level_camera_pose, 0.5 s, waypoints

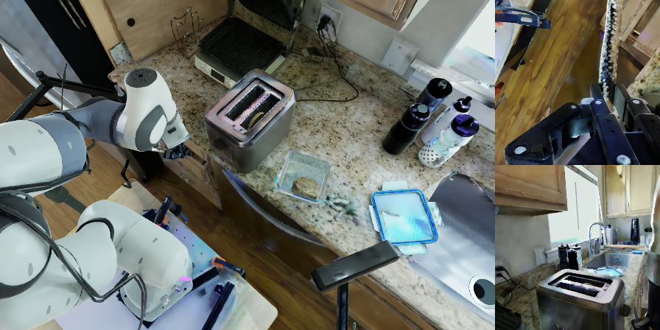R -215 861 475, 4 100 0, 20 -1 98, 16. Camera 984, -1 90 45, 100 1 0
R446715369504600500520499598016

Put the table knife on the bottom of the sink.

R492709347515599496485507599000
